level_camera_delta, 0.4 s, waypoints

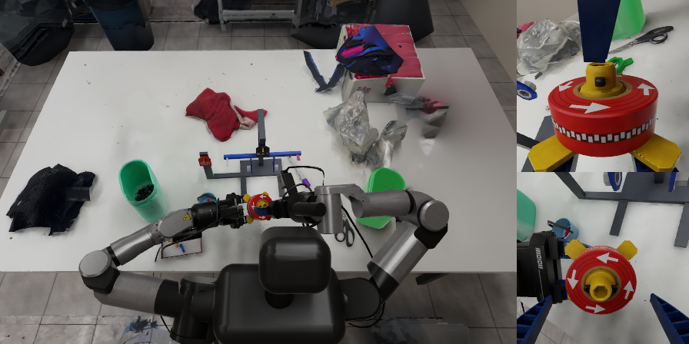R 28 960 430, -50 77 39, 86 39 35, 102. L -19 1033 461, 89 34 30, 15 41 -90, 44. Camera 1157, -1 86 51, 100 1 0

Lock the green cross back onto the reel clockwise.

R517514522476539508501 L500500500500500500476
